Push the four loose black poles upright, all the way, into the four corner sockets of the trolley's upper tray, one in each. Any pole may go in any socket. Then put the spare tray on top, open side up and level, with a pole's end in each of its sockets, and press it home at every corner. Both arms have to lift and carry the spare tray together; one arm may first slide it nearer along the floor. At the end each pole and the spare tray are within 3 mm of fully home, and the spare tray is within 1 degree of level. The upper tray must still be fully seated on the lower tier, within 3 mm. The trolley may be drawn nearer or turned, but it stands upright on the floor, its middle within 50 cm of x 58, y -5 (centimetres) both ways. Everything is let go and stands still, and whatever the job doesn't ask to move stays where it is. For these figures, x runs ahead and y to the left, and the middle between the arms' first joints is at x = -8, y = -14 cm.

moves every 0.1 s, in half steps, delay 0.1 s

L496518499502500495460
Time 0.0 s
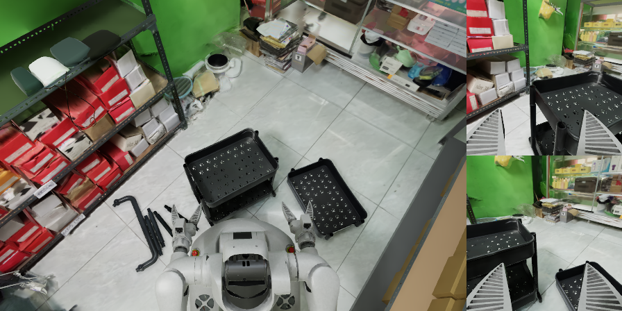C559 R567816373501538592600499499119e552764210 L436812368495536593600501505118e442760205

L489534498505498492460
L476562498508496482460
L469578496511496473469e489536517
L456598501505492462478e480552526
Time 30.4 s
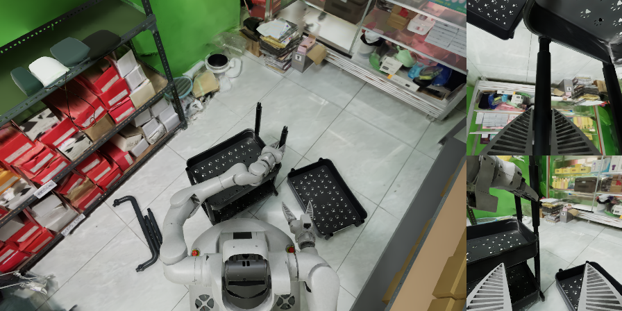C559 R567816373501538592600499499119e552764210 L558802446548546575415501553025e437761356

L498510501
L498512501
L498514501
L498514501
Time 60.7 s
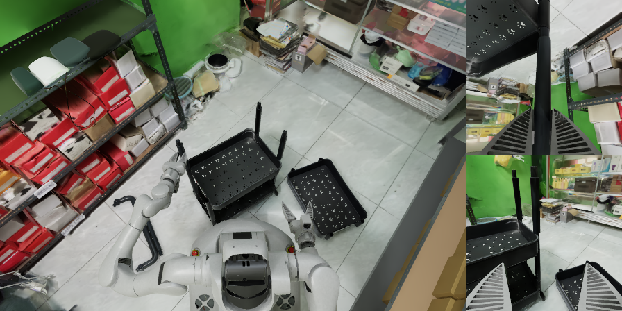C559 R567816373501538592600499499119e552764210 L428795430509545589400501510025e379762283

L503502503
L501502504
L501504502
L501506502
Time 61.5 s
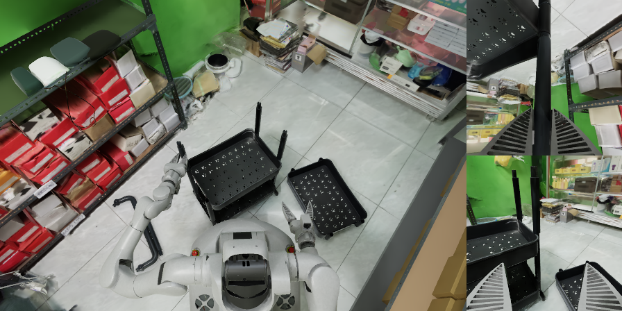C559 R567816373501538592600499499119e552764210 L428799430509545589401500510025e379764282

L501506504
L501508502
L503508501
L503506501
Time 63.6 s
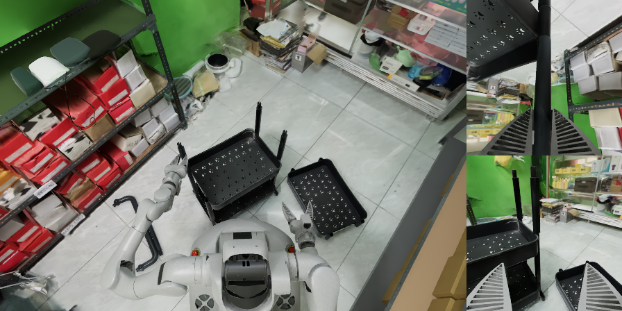C559 R567816373501538592600499499119e552764210 L428803431509544589400501510034e380765281

L499496503502500499506
L499496503
L499496503
hold
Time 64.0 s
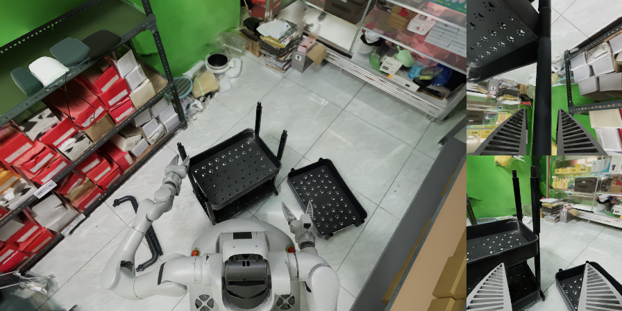C559 R567816373501538592600499499119e552764210 L428804431509544589400501510046e380765281

L500496481
L499494462
L496508431495496493500
L489522410493490486500
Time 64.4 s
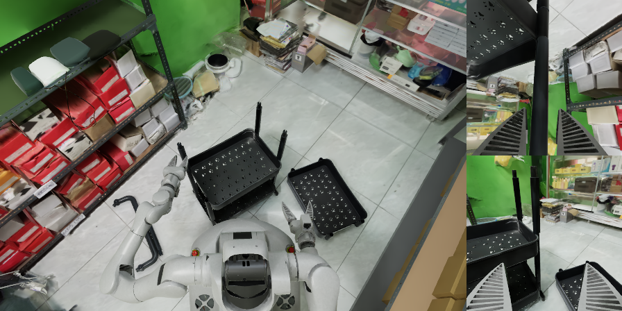C559 R567816373501538592600499499119e552764210 L426801427508542590400501509046e381766275

L480550409488480468500
L472566417485474452500
L461564433487468447500
L459564445490466448500
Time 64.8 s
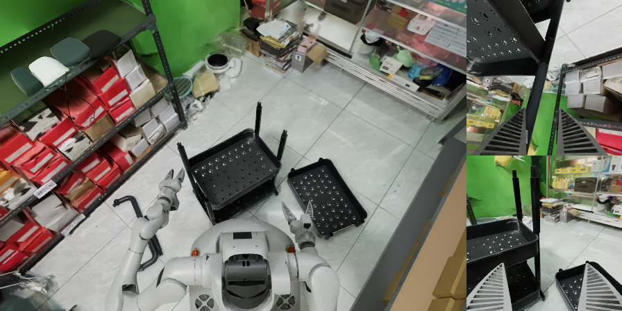C559 R567816373501538592600499499119e552764210 L421808411506547588403525494046e387773258

L458564454490466448491
L453566457487466447491e542526451
L452564462488464449494e540522458
L450566463491464450500
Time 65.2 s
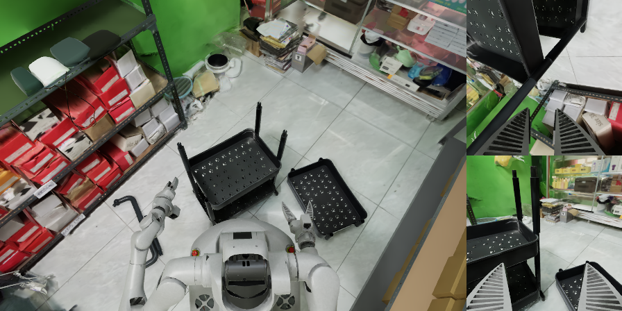C559 R567816373501538592600499499119e552764210 L413820403504551586423556470037e396780247

L453568464491462450500
L451568464491462450500
L454568466491462452500
L452568466491460452500
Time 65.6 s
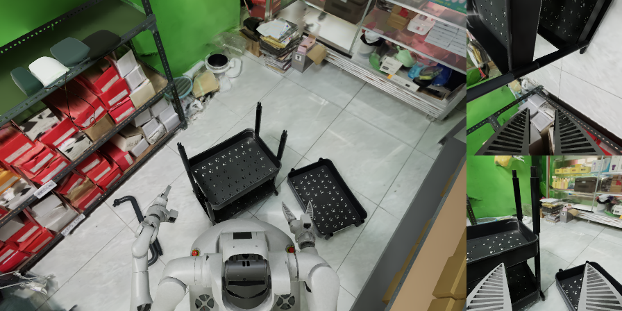C559 R567816373501538592600499499119e552764210 L404833396502556583456575450037e405785241

L454568468491460452500
L453566470494458453500
L453568470494458455500
L455570469492458454500e537524502
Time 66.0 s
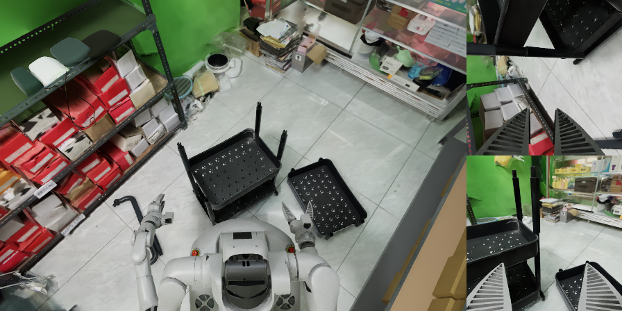C559 R567816373501538592600499499119e552764210 L394846389498560580497580440037e414791239

L455572469493456456500
L456570471493456458500
L459572470493454456500
L458570473493454458500
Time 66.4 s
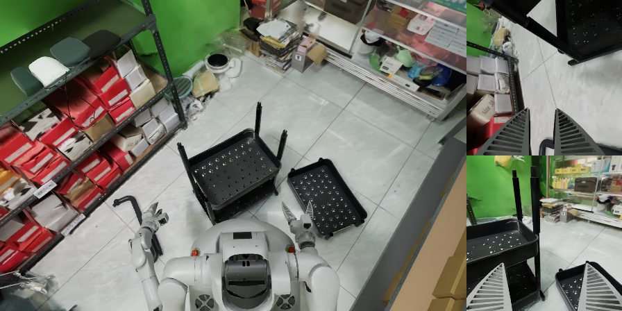C559 R567816373501538592600499499119e552764210 L385861383493566575539571441037e422796241

L461572474494452460500
L463572473494452460500
L467572474494452460500e525524534
L468570475493452462500e518522538
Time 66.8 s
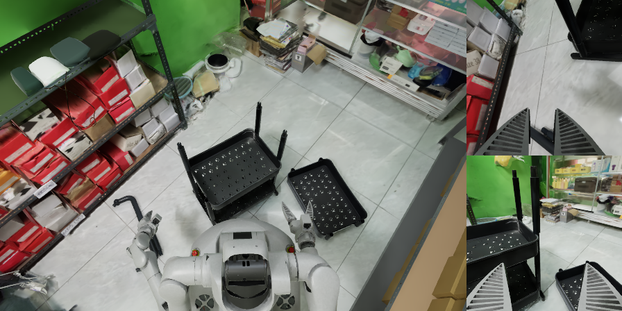C559 R567816373501538592600499499119e552764210 L376876376488572568574552457037e429802246

L469572473492450465500
L472570474493450464500
L477570477493448464500
L477570478492448467500
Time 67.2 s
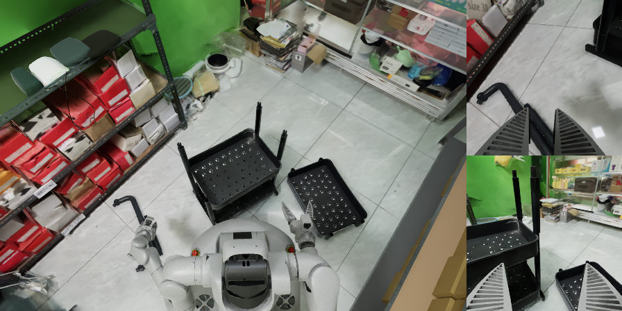C559 R567816373501538592600499499119e552764210 L368891369484579559594530485037e433806255

L482570481494446470500
L480570480492446473500
L489576481491446474500e505514568
L488576483490444478500e500510572
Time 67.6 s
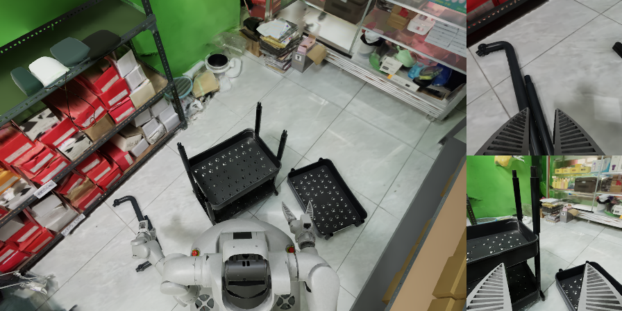C559 R567816373501538592600499499119e552764210 L363906362481586547597510521037e436810267

L491576488491452482500
L499576496495460485500
L504566511497476492500
L507556521501490496500
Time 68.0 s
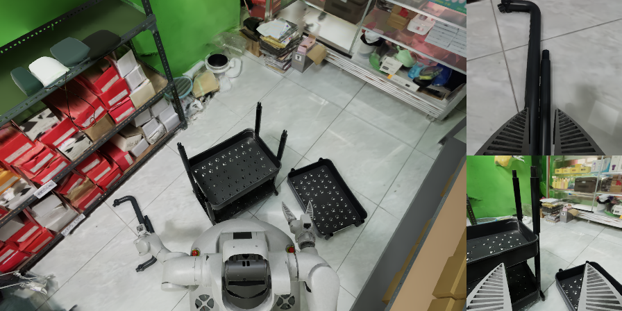C559 R567816373501538592600499499119e552764210 L360922357477591534586503550037e436811279

L502536523
L495522515
L494508513
L496500508
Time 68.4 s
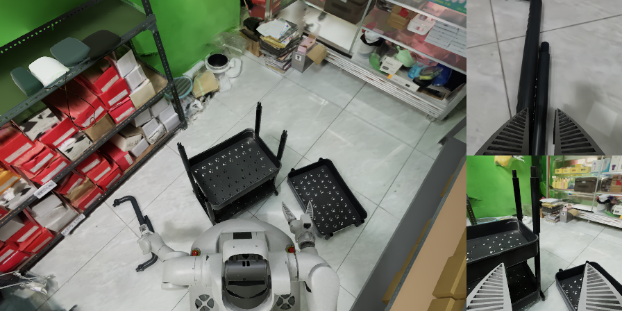C559 R567816373501538592600499499119e552764210 L361929359478592533585502553037e435811284

L496496506
L496496506
L496496506
L496496506
L498496505
L497498503
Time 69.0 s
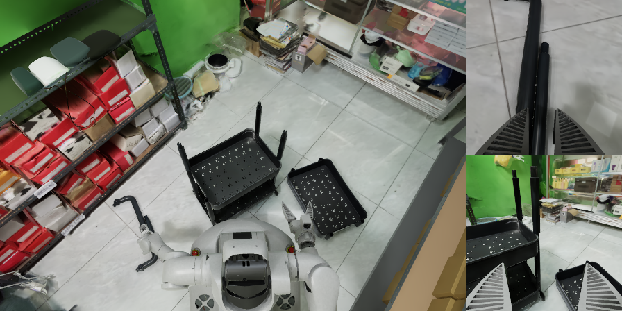C559 R567816373501538592600499499119e552764210 L361929360478591534585501553037e435811284

hold
hold
hold
hold
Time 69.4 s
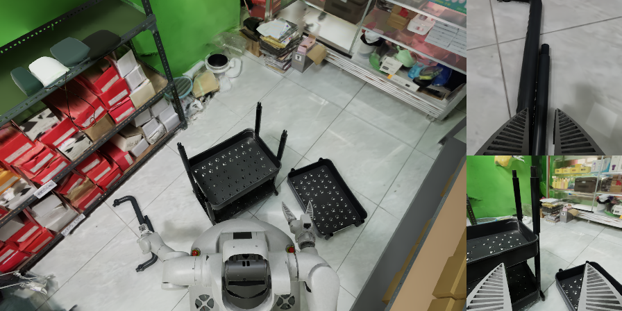C559 R567816373501538592600499499119e552764210 L361929360477591534585502553037e434811285

L499508509500502500500
L494516519
L490522531500506500500
L488526536500506500500
L490522525
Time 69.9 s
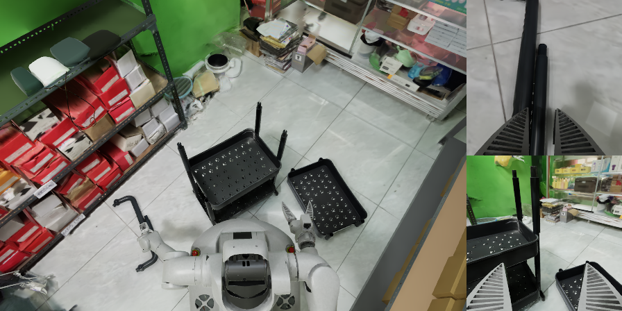C559 R567816373501538592600499499119e552764210 L360933364478592534586502551037e430810288

L496518512
L499518503
L501518502
L499518503
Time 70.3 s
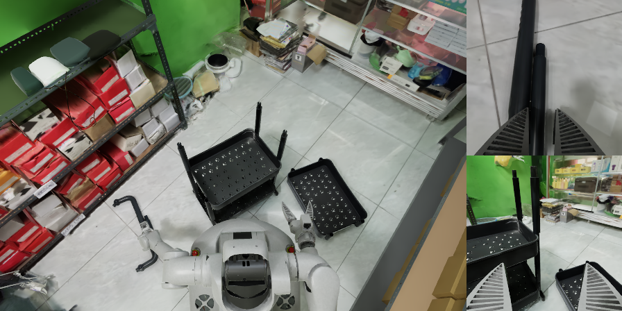C559 R567816373501538592600499499119e552764210 L359937366479591534587502550037e426808291

L501518502
L501516504
L503516503500498500500
L501514504
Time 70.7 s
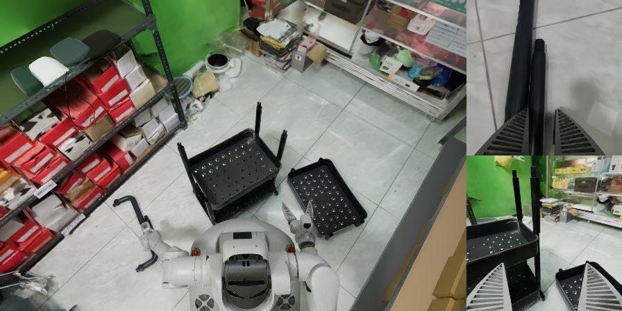C559 R567816373501538592600499499119e552764210 L359941366478591534587502550037e423807293

L508514504
L503510503500498500500
L501508502
L501504502
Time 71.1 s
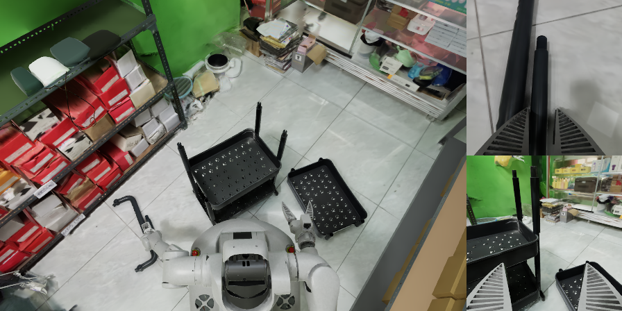C559 R567816373501538592600499499119e552764210 L360943367478591534586502551037e422806294

L500502500
L500502500500500500462
L500502500500500500462
L500500500500500500475
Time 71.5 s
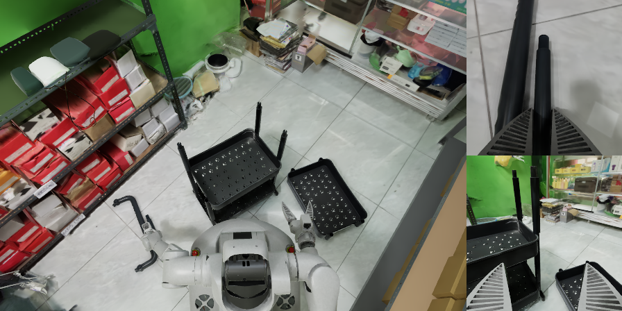C559 R567816373501538592600499499119e552764210 L360944367478591534586502551025e421806295

L500500500500500500475
L500500500500500500475
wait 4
L497480499
L495460498
L502434493500504500490
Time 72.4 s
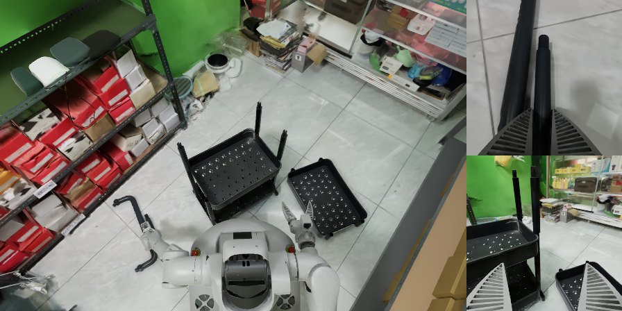C559 R567816373501538592600499499119e552764210 L359940368477591534585502552025e423807293

L507416489
L511388490499516509490
L519372493500528517490
L525372493499540526490
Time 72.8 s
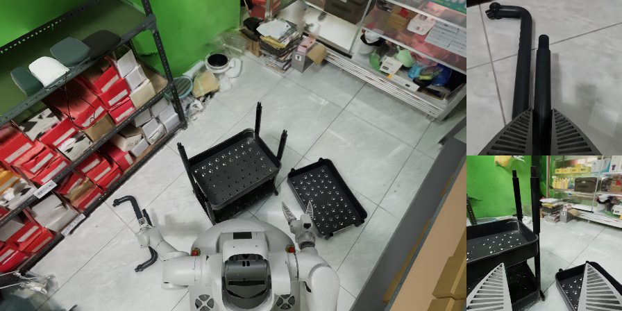C559 R567816373501538592600499499119e552764210 L360916369476589538591506541025e433810282

L526382491499548532490e505494385
L530398494498552535490e488484385
L526410489496552536490
L526414497496552537490
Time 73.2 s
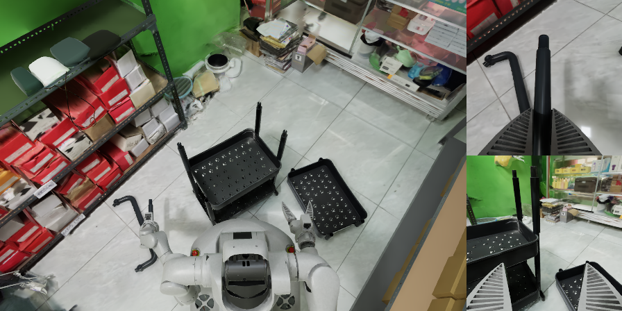C559 R567816373501538592600499499119e552764210 L366896371472584547596525512025e435809265

L530416502499552539490
L536420504499552539490
L537422504497552539490
L538422505495550540490
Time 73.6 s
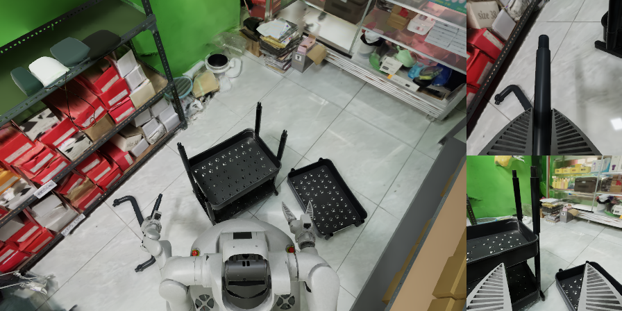C559 R567816373501538592600499499119e552764210 L373879374470576557584549479025e431803249

L539422507498550541490
L541422508498550541490e445442441
L545422507499550543490e441438447
L548422508499550543490
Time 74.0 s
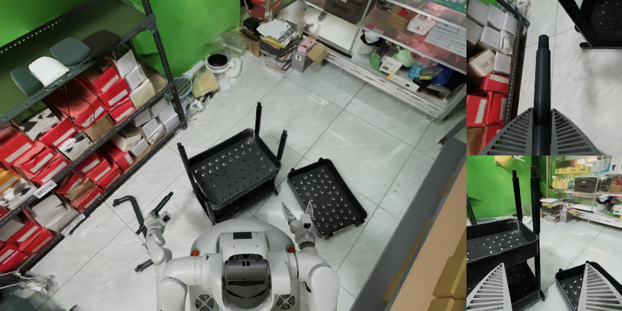C559 R567816373501538592600499499119e552764210 L381863377470568567556569455025e422794238

L551424507499550543490
L554426508499550543490
L556426508499550543490
L556426508499548545490
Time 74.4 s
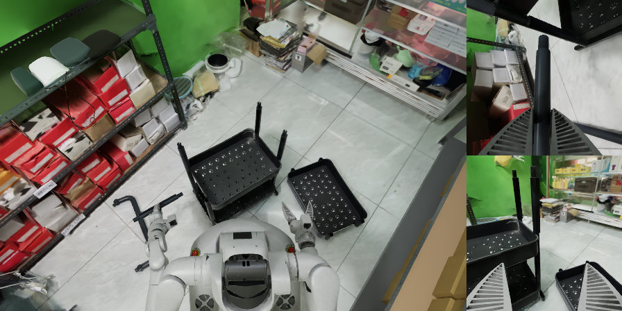C559 R567816373501538592600499499119e552764210 L391847379476560577515580442025e411782231

L558426509499548545490
L562428507501548544490
L564428507502548546490
L568434505500546547490
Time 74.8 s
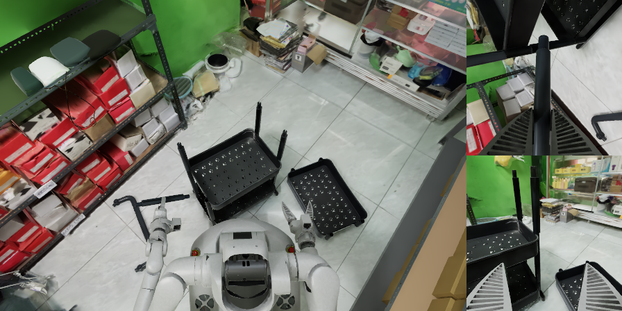C559 R567816373501538592600499499119e552764210 L402831382484552584471579446025e402769228

L568434507502546546490
L570434507504546545490
L574438505502544546490
L579442506502544546490
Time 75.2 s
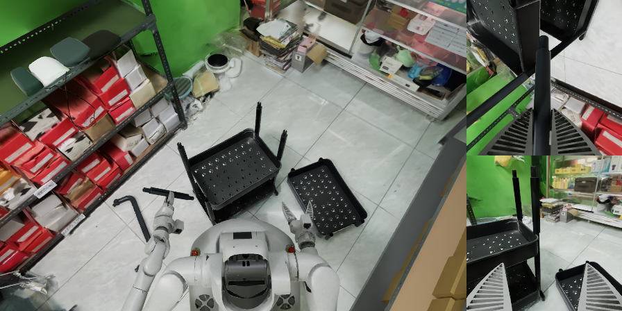C559 R567816373501538592600499499119e552764210 L414816384494546589432563463025e394756229

L579442506504544545490
L586446503506544547490
L592450503506546547490
L601454502507546544490e466454542
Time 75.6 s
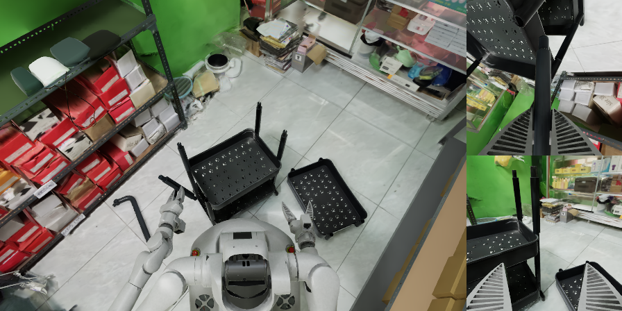C559 R567816373501538592600499499119e552764210 L429804386506543590408537489025e388747234

L606460500509546543490
L604472494509540537490
L593478494508536533490
L572486493507526525490
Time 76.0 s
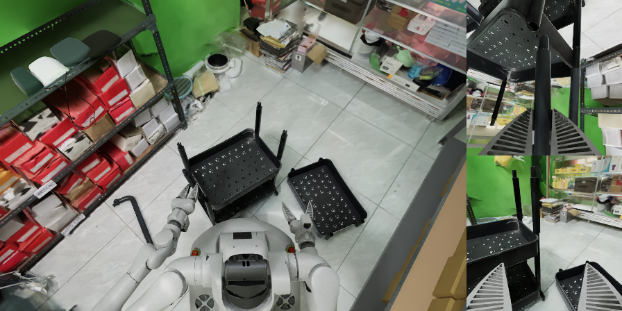C559 R567816373501538592600499499119e552764210 L448796386521541589402510518025e382740242

L555494493505520519490
L528508496502510510490e489488529
L509518501e493490522
L498520501
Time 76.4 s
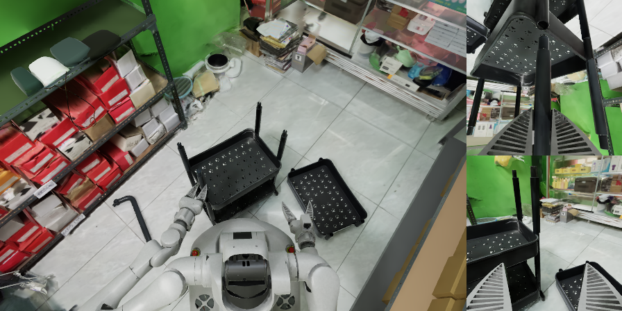C559 R567816373501538592600499499119e552764210 L457796385527541587405499530025e379738248

L496514501
L496506501
L496502501
hold
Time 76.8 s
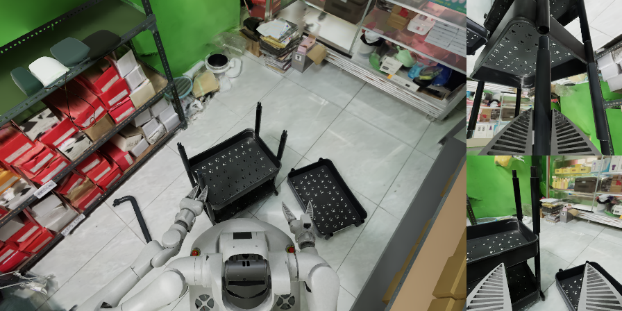C559 R567816373501538592600499499119e552764210 L457798384527541587405499530025e379738250

hold
hold
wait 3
L499504498
L501508496501500497490
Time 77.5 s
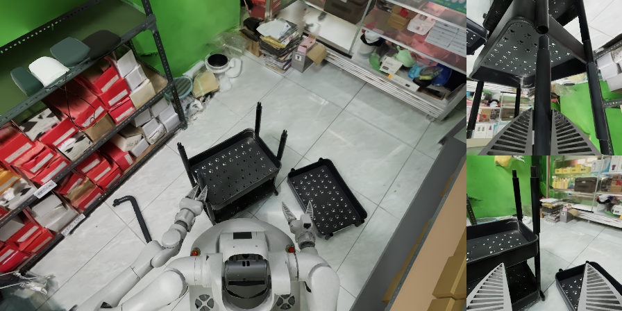C559 R567816373501538592600499499119e552764210 L457798385526541587404498530025e379738250

L501510496
L501508496
L501508497
L502510499
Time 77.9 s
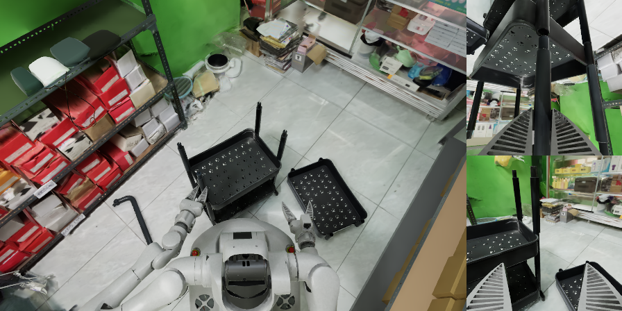C559 R567816373501538592600499499119e552764210 L457800384526540588404499529025e379738249

L502510499e496492512
L503506501e494488513
L502508499
L500510500
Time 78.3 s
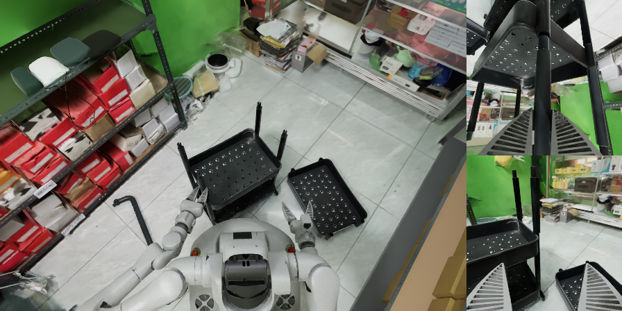C559 R567816373501538592600499499119e552764210 L457802384527540588404500529025e379738251

L500510500
L500508500
L502508499
L503508501
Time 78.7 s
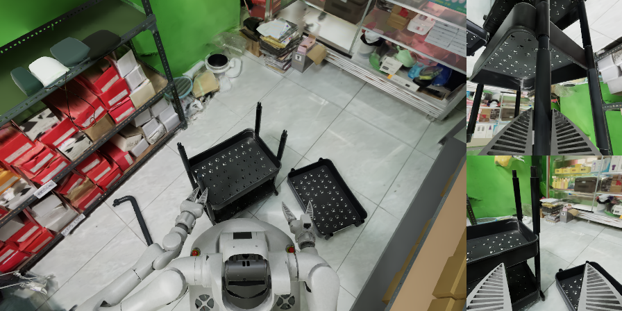C559 R567816373501538592600499499119e552764210 L457803384527540588404499529025e378738252

L501508502e495492515
L499508503e495492517
L500512500
L500514500
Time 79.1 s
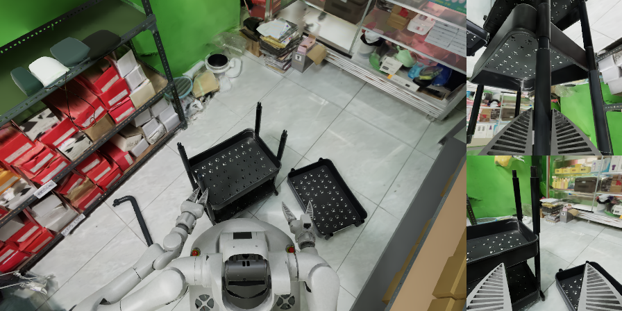C559 R567816373501538592600499499119e552764210 L457805384527540588404500530025e378737254

L500508500
L498506501
L499508503
L501510502
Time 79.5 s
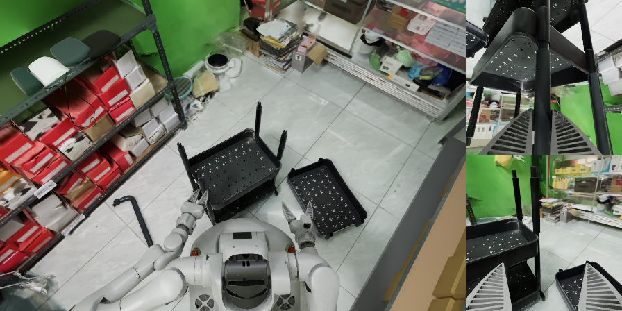C559 R567816373501538592600499499119e552764210 L457807384527540588404500529025e377738255

L501510502
L498508501
L499508503
L499510503e497496514
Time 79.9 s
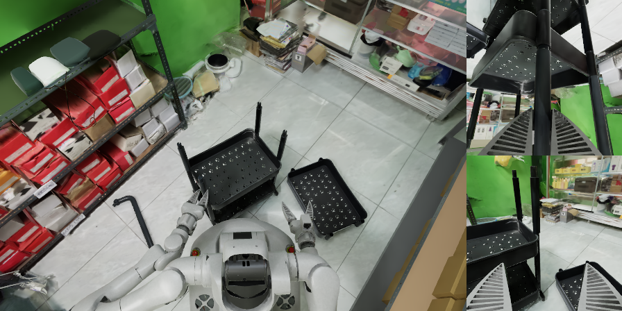C559 R567816373501538592600499499119e552764210 L457809384527540587404500530025e377738256

L499506503
L500506500
L500506500
L500508500
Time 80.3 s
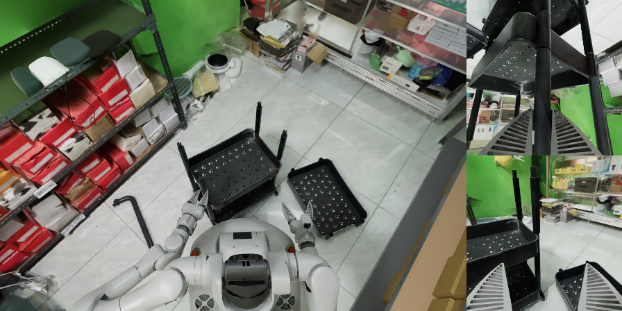C559 R567816373501538592600499499119e552764210 L457811384527540588404500530025e377738258

L500510500
L501506502
L500508500
L500512500
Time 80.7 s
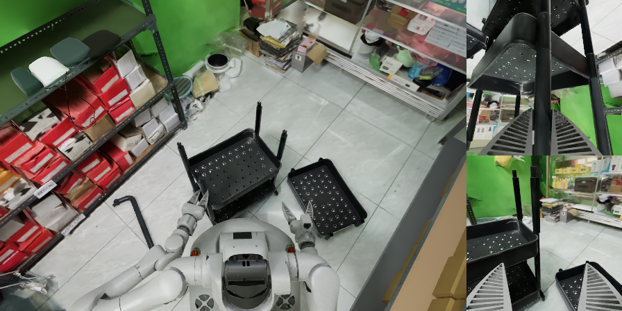C559 R567816373501538592600499499119e552764210 L457811384527540588404500529025e377739259

L500500500
L500500500500500500490
hold
hold
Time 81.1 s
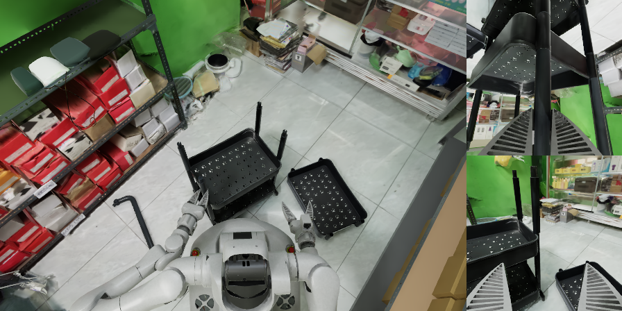C559 R567816373501538592600499499119e552764210 L457811384527539588404499529025e377739259

hold
hold
R500500500500500500460 L502502499500500500523
R500500500500500500460 L502502499500500500523
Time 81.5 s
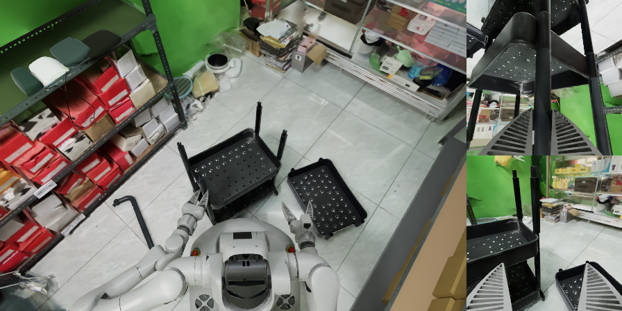C559 R567816373501538592600499499110e552764210 L457811384527539588404499529026e377739259

R500500500500500500460 L500502500500500500522
R500500500500500500480 L499498503500500500506
R500500500500500500488
hold
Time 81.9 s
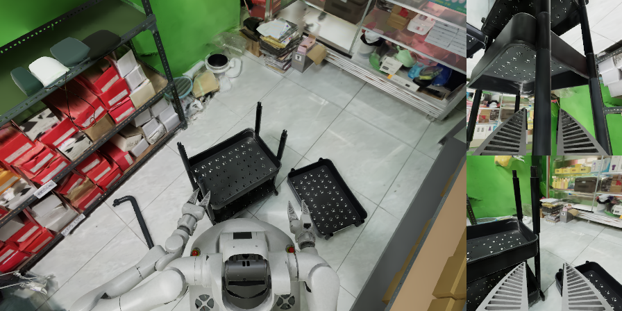C559 R567816373501538592600499499054e552764210 L457812384527539588404499529046e377739259

hold
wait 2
L499500479
L494500460502498499500
L516500443502494487500
